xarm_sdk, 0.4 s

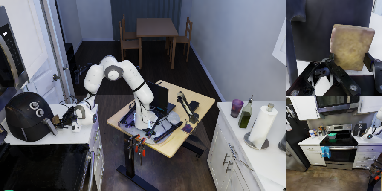R 463 -494 41, 38 -88 -28, -92 -38 -6, 60. Camera 1107 802 1160, -67 -48 -56, -58 81 0
arm.set_servo_cartesian([463.5, -493.7, 41.0, -168.0, -73.5, -78.9])
arm.set_gripper_position(580)

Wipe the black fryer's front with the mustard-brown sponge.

arm.set_servo_cartesian([455.2, -442.6, 67.1, -168.1, -71.4, -79.8])
arm.set_gripper_position(196)
